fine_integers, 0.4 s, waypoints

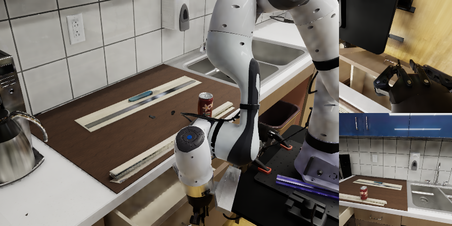R 192 369 126, -1 -24 -97, -34 91 -22, 39. Camera -171 959 881, 56 -67 -50, -77 -64 0
19196,36876,12623,5349,-30217,3687,3863

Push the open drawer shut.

20110,36335,5730,4836,-31618,4925,3872
